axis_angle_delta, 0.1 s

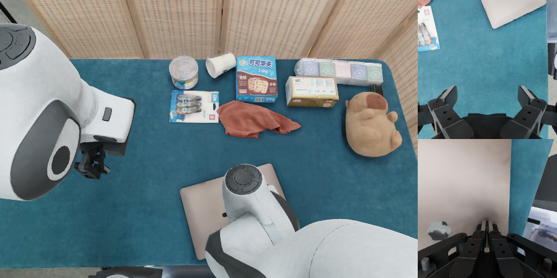R 227 -84 40, -20 -15 -97, -90 -37 24, 1. L 337 240 318, 4 0 -100, -100 3 -4, 85. Camera 166 21 859, 37 3 -93, 11 -99 1

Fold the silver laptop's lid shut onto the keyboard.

right position: 0.0 0.0 -0.3; rotation: -0.66 -0.28 -0.70 0.1; gripper: 0.0
